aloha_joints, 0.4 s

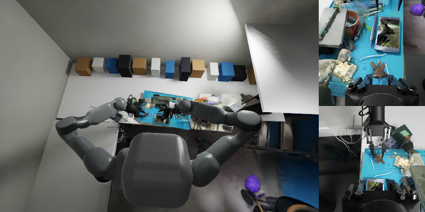R joints 33 39 -92 111 60 -24 -25, 381 -18 154, 2 58 -82, 100 -4 -1, 45. L joints 0 -35 63 -94 -29 17 42, 398 110 59, 0 -58 -82, -100 0 1, 32. Camera 61 -42 1257, 33 2 -94, 5 -100 0
[-0.002, -0.610, 1.102, -1.648, -0.510, 0.291, 0.734, 0.36, 0.579, 0.676, -1.612, 1.939, 1.052, -0.410, -0.428, 0.51]

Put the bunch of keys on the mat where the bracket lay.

[0.013, -0.623, 1.109, -1.625, -0.504, 0.274, 0.722, 0.00, 0.696, 0.431, -1.688, 1.999, 0.922, -0.367, -0.607, 0.52]
